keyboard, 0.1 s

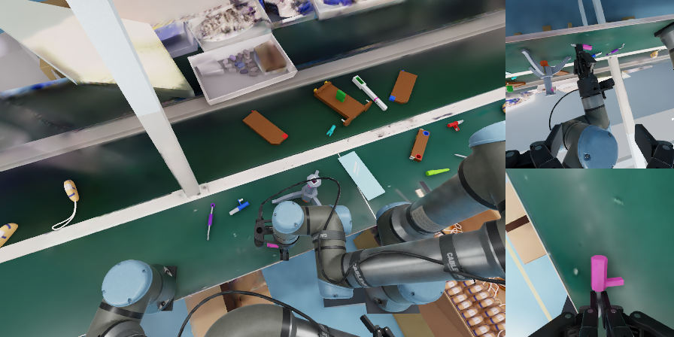R 86 972 212, 3 100 0, 7 0 100, 8. L 208 758 -23, -51 23 83, -86 -22 -46, 88. Camera 1008, -2 89 46, 100 2 0

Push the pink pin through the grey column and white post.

R> r2 x8
